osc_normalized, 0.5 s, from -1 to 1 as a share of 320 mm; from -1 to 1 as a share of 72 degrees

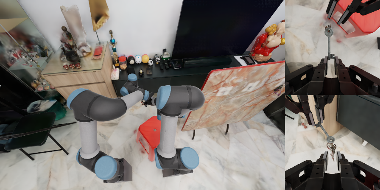R 547 -42 235, 50 50 -71, 71 -71 0, 18. L 585 52 260, -2 -2 -100, -97 26 2, 13. Camera -91 23 1173, 62 -4 -79, -9 -100 -3

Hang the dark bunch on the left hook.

[0.011, 0.009, 0.000, 0.000, 0.000, 0.000, 0.58, -0.001, -0.001, 0.000, 0.000, 0.000, 0.000, 1.00]
